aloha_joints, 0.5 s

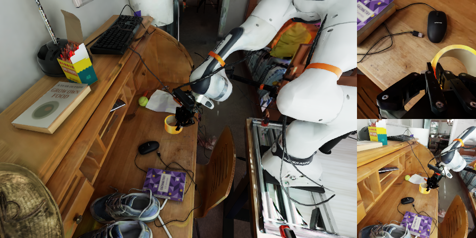R joints -92 43 60 -150 19 177 76, 452 -113 274, 41 42 -81, 69 -72 -2, 12. Camera 327 443 925, 15 -68 -72, -98 -21 0
[-1.601, 0.742, 1.048, -2.621, 0.335, 3.098, 1.332, 0.14]

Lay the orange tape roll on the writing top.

[-1.524, 0.874, 0.928, -2.619, 0.320, 3.240, 1.251, 0.00]
